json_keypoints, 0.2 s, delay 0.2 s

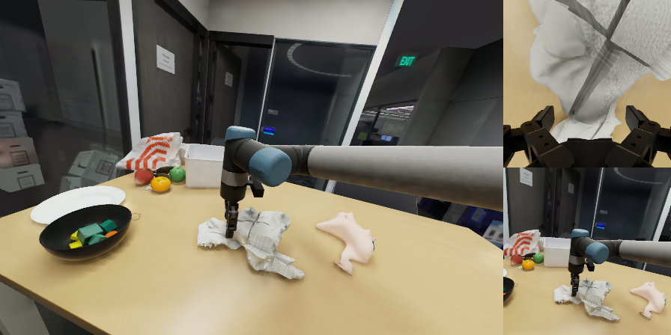R 610 491 67, -1 0 -100, -100 -9 1, 85. Camera 202 514 418, 93 -15 -34, -9 -98 16
{"arm": {"points": [611.2, 491.4, 186.9, 662.3, 495.5, 66.4, 558.0, 486.4, 67.4]}}

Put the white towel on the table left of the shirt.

{"arm": {"points": [609.7, 490.8, 323.6, 661.2, 495.2, 203.3, 556.6, 486.0, 204.0]}}
